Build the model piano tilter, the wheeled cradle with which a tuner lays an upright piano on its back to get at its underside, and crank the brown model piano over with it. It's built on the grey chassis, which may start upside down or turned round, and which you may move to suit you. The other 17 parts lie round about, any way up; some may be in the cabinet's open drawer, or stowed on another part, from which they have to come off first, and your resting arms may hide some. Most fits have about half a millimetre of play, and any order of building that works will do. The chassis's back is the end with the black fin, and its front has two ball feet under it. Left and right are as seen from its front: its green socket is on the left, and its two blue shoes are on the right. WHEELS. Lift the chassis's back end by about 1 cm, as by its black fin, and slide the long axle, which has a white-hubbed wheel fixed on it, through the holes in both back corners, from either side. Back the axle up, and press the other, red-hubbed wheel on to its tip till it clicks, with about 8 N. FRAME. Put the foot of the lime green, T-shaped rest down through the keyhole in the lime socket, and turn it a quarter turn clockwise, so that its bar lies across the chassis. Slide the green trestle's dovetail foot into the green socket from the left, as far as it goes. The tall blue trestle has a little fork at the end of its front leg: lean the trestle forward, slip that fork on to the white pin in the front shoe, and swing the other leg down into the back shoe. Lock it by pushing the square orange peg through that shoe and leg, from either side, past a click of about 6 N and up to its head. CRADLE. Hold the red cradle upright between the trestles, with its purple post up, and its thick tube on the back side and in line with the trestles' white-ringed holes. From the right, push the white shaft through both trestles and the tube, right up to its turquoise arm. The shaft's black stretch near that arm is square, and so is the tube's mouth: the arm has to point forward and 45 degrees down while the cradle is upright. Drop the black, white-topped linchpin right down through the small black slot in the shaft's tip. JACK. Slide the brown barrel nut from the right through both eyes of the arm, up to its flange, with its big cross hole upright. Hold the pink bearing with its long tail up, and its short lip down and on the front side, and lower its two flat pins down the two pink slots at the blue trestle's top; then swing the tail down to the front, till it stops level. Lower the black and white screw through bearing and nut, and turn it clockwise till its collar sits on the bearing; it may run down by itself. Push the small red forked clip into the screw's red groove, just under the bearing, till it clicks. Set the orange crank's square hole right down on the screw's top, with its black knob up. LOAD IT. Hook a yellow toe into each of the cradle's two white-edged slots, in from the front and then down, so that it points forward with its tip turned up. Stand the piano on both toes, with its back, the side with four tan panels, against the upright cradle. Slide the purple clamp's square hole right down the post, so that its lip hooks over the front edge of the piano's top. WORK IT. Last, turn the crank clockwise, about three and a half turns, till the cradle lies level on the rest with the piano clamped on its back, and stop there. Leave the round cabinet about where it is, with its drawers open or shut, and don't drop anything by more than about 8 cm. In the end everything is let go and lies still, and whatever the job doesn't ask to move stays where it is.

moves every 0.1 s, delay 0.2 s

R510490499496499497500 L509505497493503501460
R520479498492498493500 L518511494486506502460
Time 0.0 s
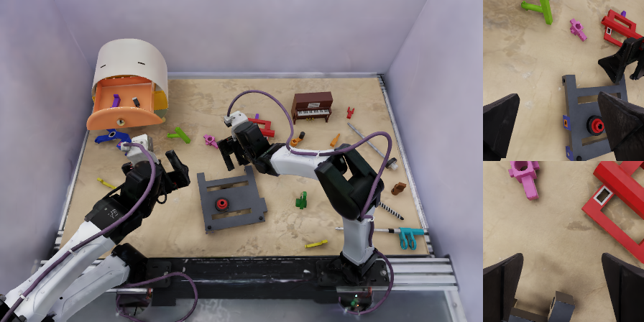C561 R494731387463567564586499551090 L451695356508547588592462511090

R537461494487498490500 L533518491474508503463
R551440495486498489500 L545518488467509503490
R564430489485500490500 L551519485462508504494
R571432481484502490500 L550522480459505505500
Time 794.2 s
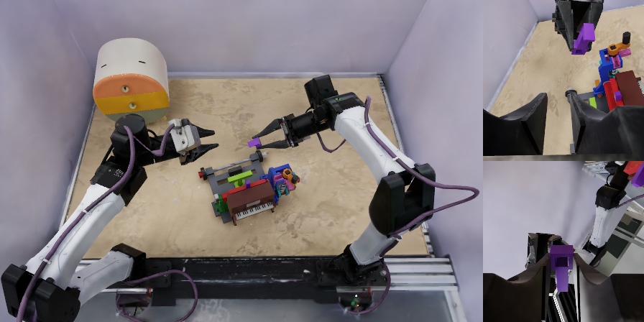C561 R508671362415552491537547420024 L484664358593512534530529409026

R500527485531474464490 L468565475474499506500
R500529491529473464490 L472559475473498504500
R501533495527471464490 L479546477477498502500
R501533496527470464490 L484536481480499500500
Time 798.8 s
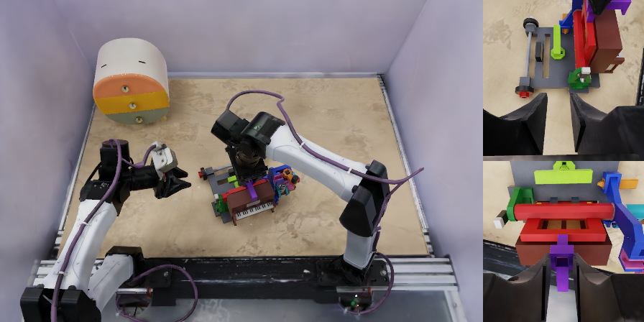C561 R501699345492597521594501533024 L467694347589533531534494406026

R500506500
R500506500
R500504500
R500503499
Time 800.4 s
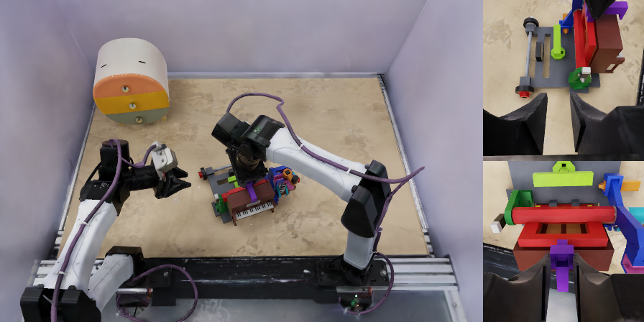C561 R501702345491597521594501533024 L466694347589533531534494406026

R500507499
R500506499
R500506499
R501506500
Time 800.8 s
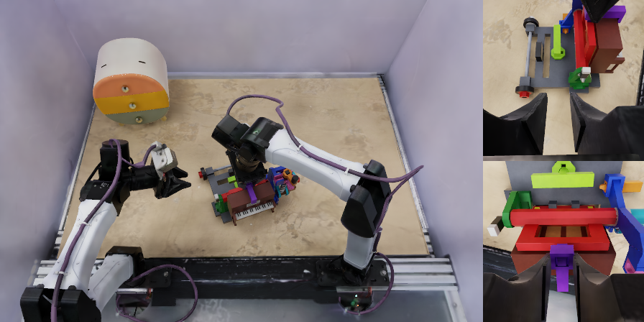C561 R501704345492597521595501533024 L466694347589533531534494406026

R501505499
R501503499
R500503499
R500503499
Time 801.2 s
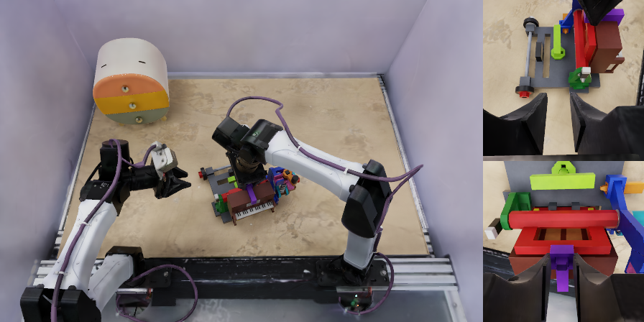C561 R501705345491597521595501533024 L466694347589533531534494406026

R500503499
R500503499
R501503499
R500503499
R500503499
R500503499
R501503499
R501503499
R500500499
R501498500
R500498500499500499514
R501498500499500499512
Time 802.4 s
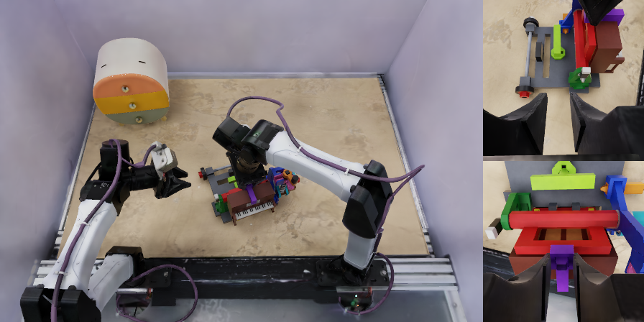C561 R501705345491597522595502533024 L466694347589533531534494406026

R500498499499500499511
hold
hold
hold
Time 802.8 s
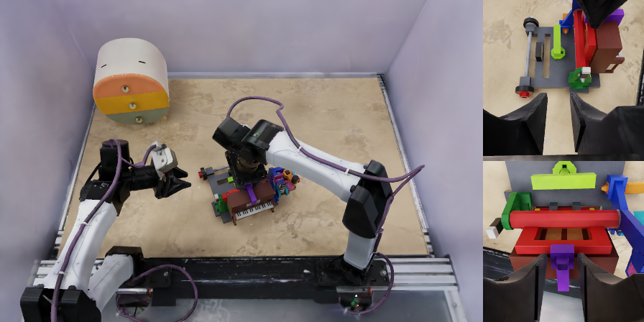C561 R501705345491597521595502532035 L466694347589533531534494406026

hold
R499498501
R497498503
R497499502
R498499502
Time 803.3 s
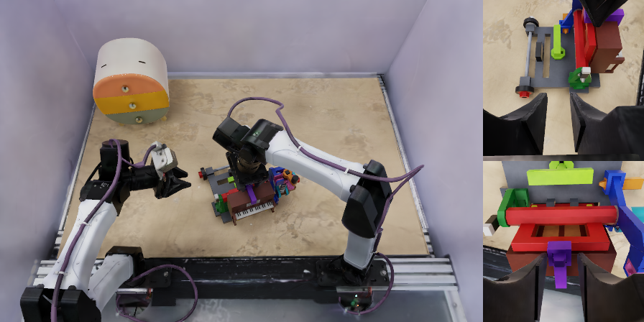C561 R502705344493598520595501533035 L466694347589533531534494406026

R498500501
R498500502
hold
R500493499
R501487497
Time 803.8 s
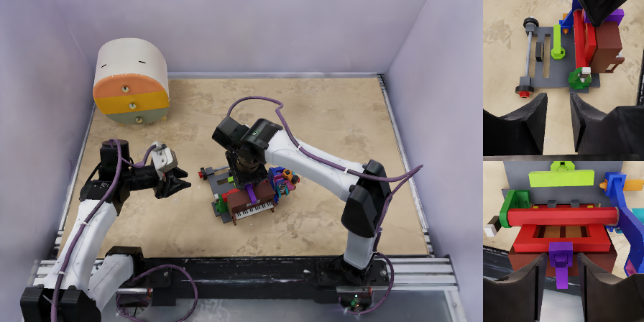C561 R501705344492598520595501533035 L466694347589533531534494406026

R503476495
R506468492
R516457491500497500500
R525450491500494499500
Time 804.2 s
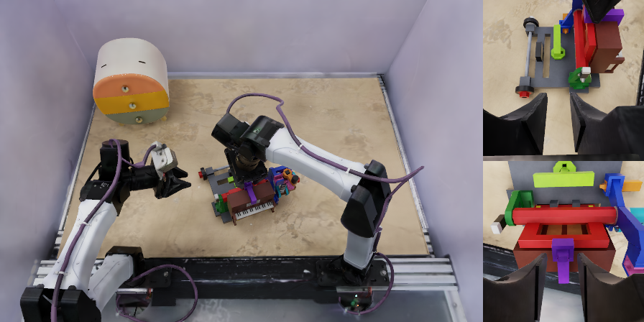C561 R501701345491597521595502532035 L466694347589533531534494406026

R543445491501488499500
R558440491502483500500
R573461492504479501500
R579481492506477502500
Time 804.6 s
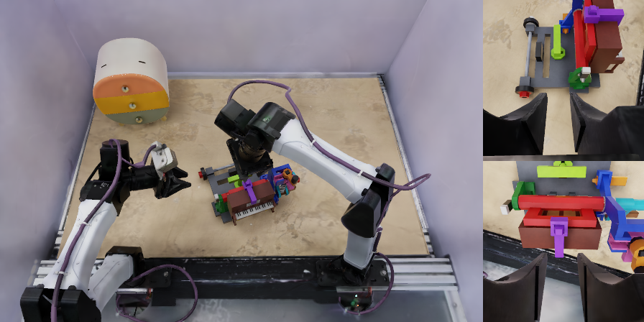C561 R507686345489597522592501538035 L466694347589533531534494406026

R566503490505478501500
R545514494505480501500
R520514501505484502500
R509515503504487503500
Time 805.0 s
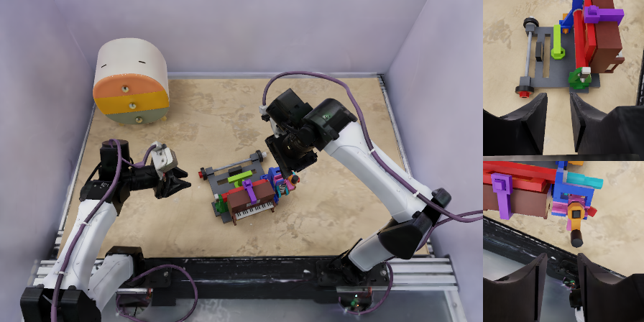C561 R529681342486596525587500549035 L466694347589533531534494406026

R502508503503491503500
R500502502503494504500
R498498501503495504500
R499498499502496504500
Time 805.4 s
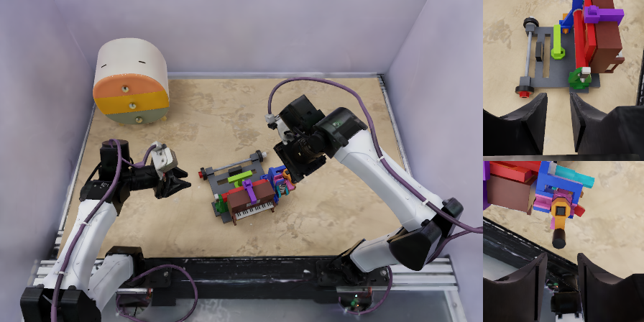C561 R534686343485596525582498558035 L466694347589533531534494406026

R500498498502497504500
R500499498501498503500
R500499498501499503500
hold
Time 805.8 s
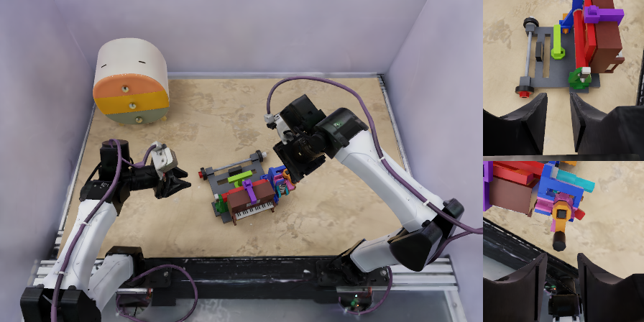C561 R534686343483595525580498560035 L466694347589533531534494406026

hold
hold
hold
hold
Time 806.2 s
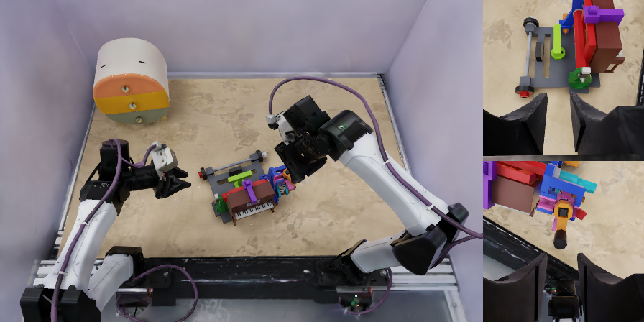C561 R534686342480595526580500560035 L466694347589533531534494406026

hold
R500505500
R499510500500499499500
R499510500
R498509500
R497506501
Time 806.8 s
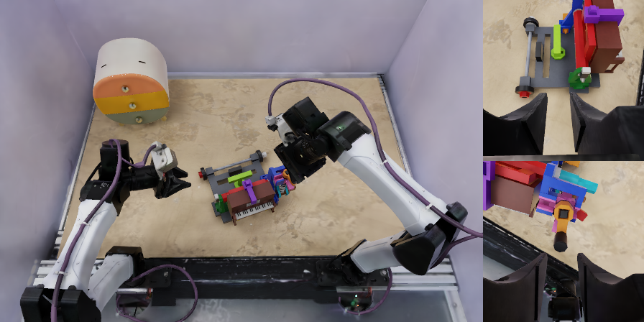C561 R534688342481595525580500560035 L466694347589533531534494406026

R497507501
R497507501
R496504501
R497504500
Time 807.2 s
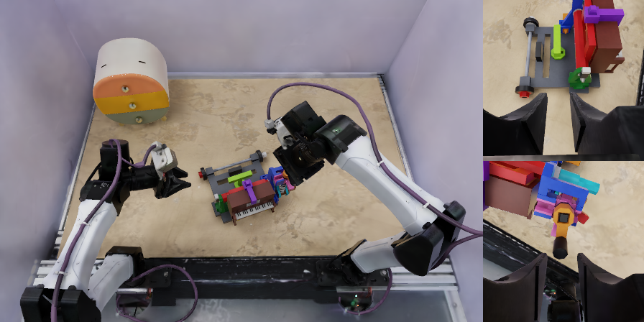C561 R534691342482595525580500561035 L466694347589533531534494406026

R497504500
R498504500
R497502500
R497499500
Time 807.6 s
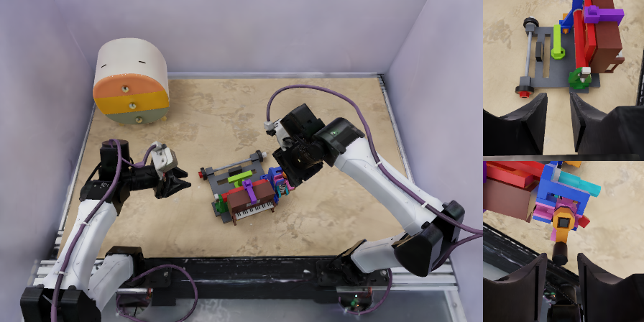C561 R534693343481595525580500561035 L466694347589533531534494406026

R498498500
R498499499
R499499499
R499499499
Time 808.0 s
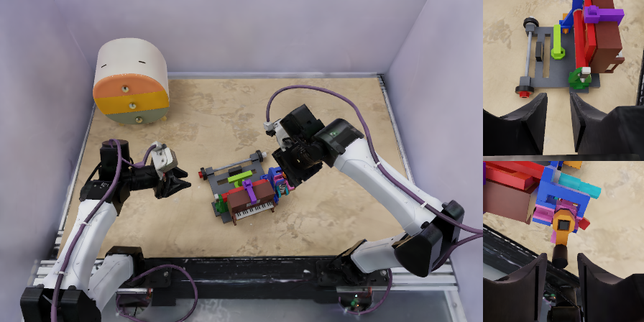C561 R533693343481595525580500561035 L466694347589533531534494406026

R499499498
R499499498
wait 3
R500500500500500500466
R501501500500500500466
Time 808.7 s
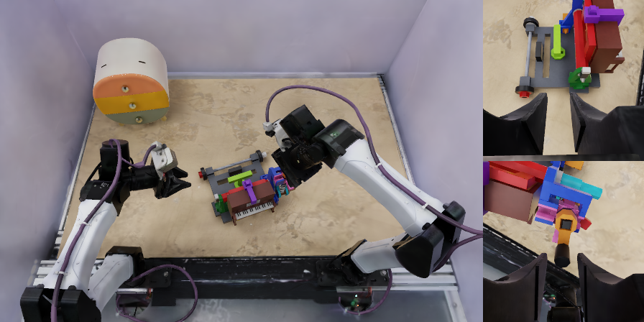C561 R533693343480595526579500561035 L466694347589533531534494406026

R501501500500500500477
R501501500500500500485
R500500500499500500485
R500500500499500500485
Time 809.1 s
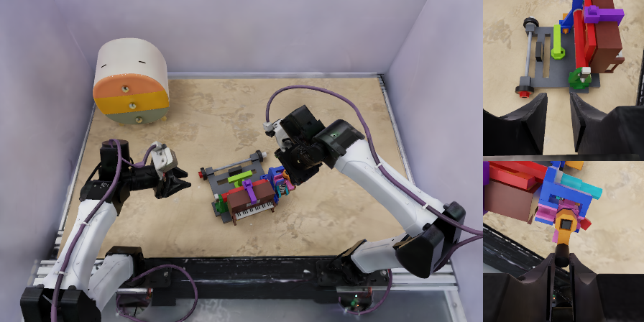C561 R533693343480595526579500561016 L466694347589533531534494406026

R495500498
R490499497498500499490
R485499497
R482498499
R481498503497502499490
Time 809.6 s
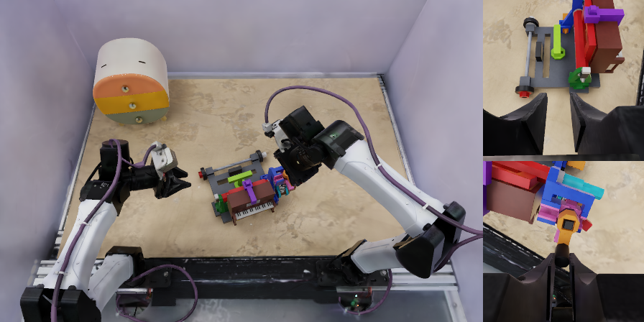C561 R532693342480594526579500562016 L466694347589533531534494406026

R481498505497502499490
R481498509497502499490
R481498512
R483498516
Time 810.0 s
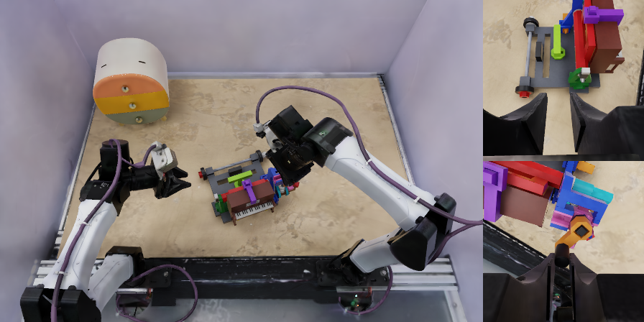C561 R527693342481595523578500562016 L466694347589533531534494406026

R486498519499502500490
R487498523
R488498526500501501490
R490498528
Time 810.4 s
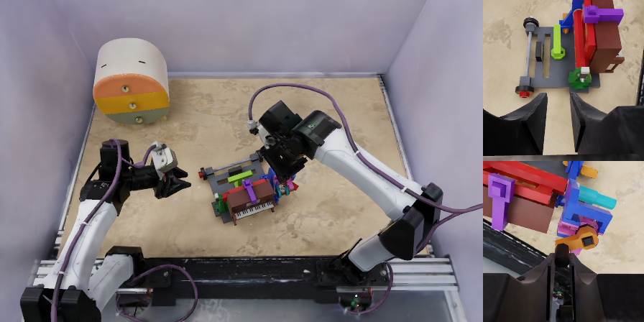C561 R524693344483596520578501562016 L466694347589533531534494406026

R495498529
R500499530501501501490
R503499530
R508499529
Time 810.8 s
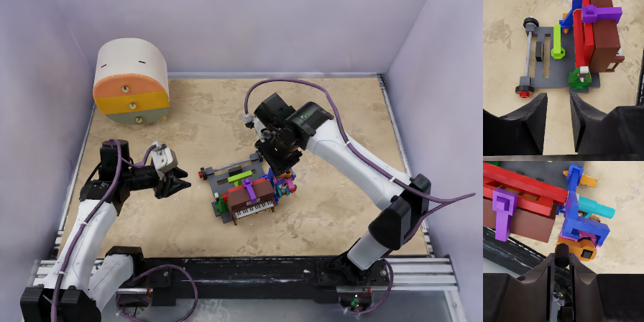C561 R522693348483597518579502561016 L466694347589533531534494406026

R512499528502500499490
R517499526
R521500526502500497490
R526500522503500496490
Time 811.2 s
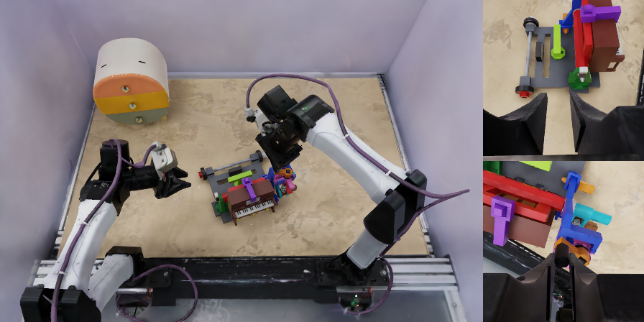C561 R522692351480597516579506561016 L466694347589533531534494406026

R530500520503501494490
R534500516503501493490
R535501508501501492490
R534500500500500492490
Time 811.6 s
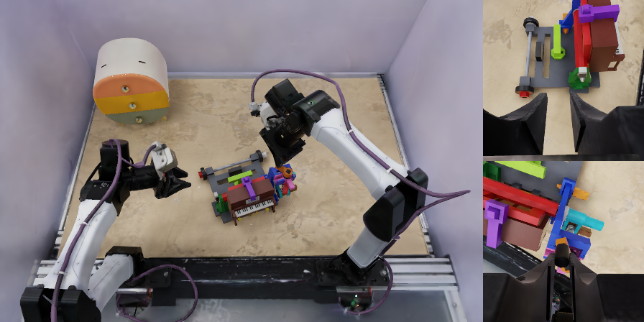C561 R524692356477596516578509561016 L466694347589533531534494406026

R532500492499500493490
R531499487499500493490
R531499482498501493490
R527499477496501493490
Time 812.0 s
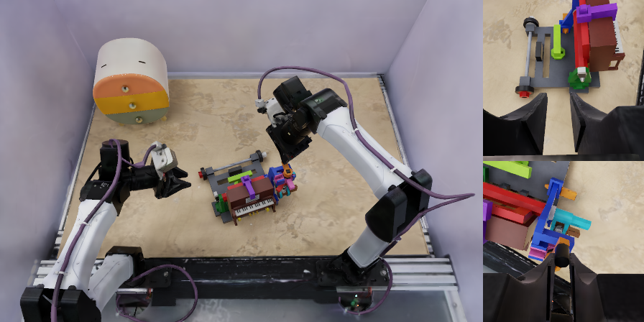C561 R528692358477596519578507562016 L466694347589533531534494406026

R524499472495500493490
R520498468493500494490
R517498465492500494490
R512498464491500495490
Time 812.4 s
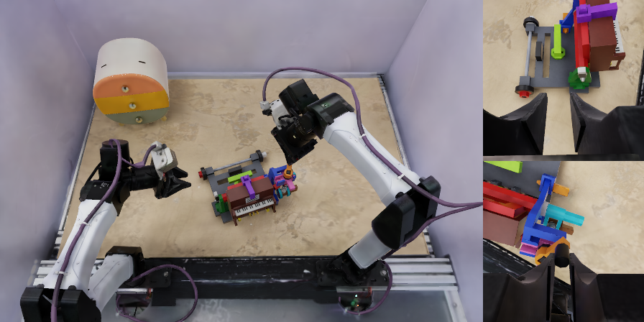C561 R532692357479595522579503561016 L466694347589533531534494406026

R506498461491500495490
R501498460490500496490
R498498459489501497490
R495499462488501498490
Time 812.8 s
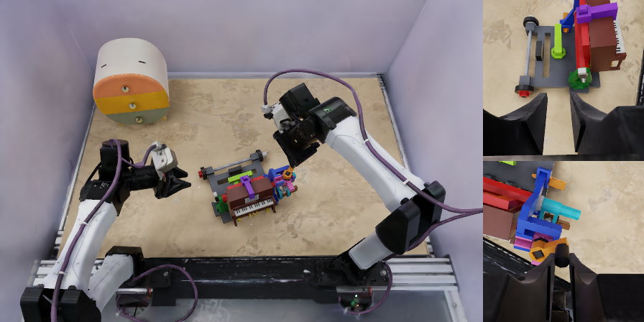C561 R533692354483596524579499561016 L466694347589533531534494406026

R492500465488501500490
R488499467488500501490
R487499470489500503490
R484499471488499504490
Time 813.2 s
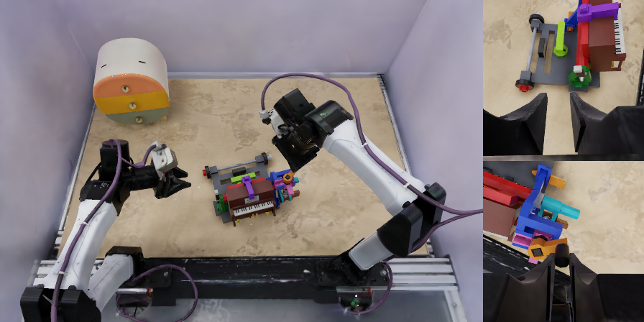C561 R534692351488596524580494560016 L466694347589533531534494406026

R480499474489499505490
R477499476489498506490
R474499479490498507490
R476499484491499507490
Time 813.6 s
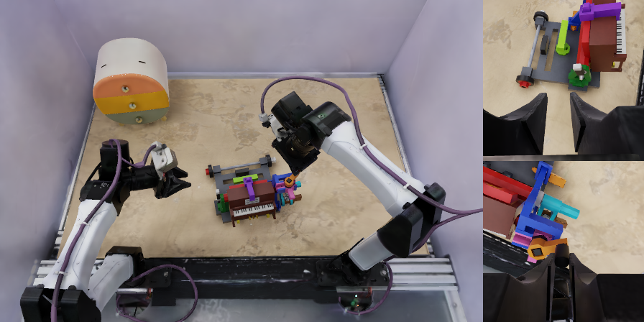C561 R534692347492597521580493560016 L466694347589533531534494406026

R481499486491500507490
R484499485491499506490
R486498485491499505490
R488499485491499505490
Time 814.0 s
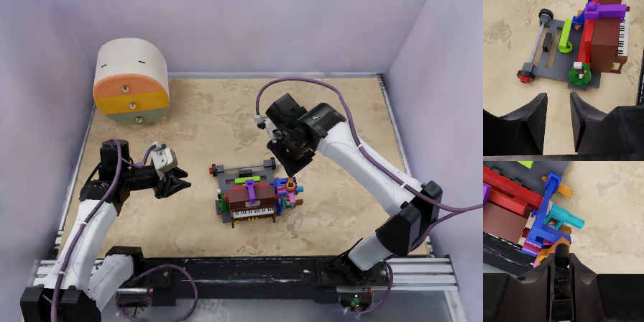C561 R531692347490597522580495560016 L466694347589533531534494406026

R488499485491499504490
R492500485492499503490
R498500489494499501490
R504501494497500498490
